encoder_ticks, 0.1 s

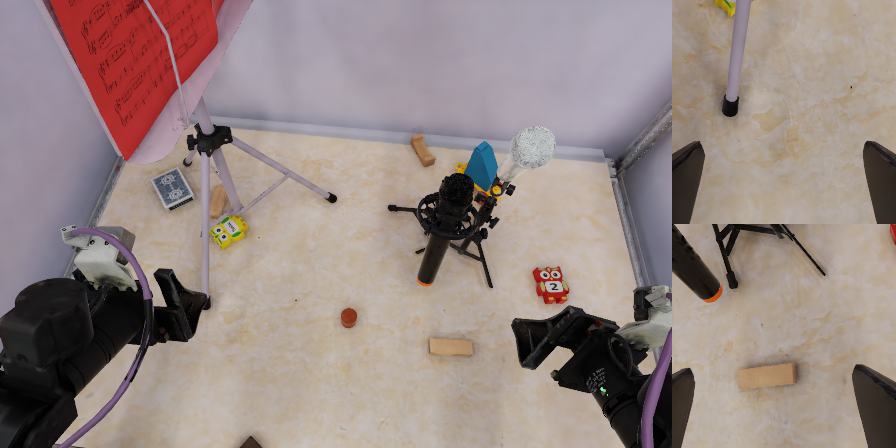R joints -2 39 39 -26 -11 17, 267 -274 209, 87 16 -46, -1 -94 -35, 86. L joints -8 41 43 -33 2 -15, 255 257 213, 84 -15 -52, -3 -97 24, 86. Camera 69 0 797, 49 5 -87, 11 -99 0
2021,2497,2487,1755,1923,2239,86,1958,2514,2542,1669,2068,1876,86

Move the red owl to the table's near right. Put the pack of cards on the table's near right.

1960,2612,2504,1811,1861,2141,86,2038,2578,2519,1778,2113,1925,86
